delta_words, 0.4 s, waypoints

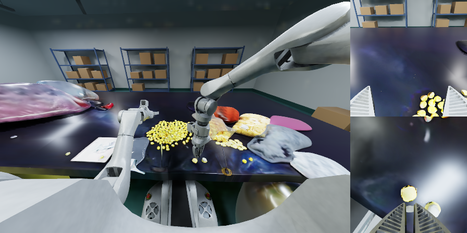R 136 506 417, 0 100 0, 82 0 57, 12. L -212 377 763, 0 40 92, 100 1 -1, 119. Base. Camera 566, 0 48 88, 100 1 0

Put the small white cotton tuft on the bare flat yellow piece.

R left 2 down 3 cw 1 close 2 L down 1 B500499500
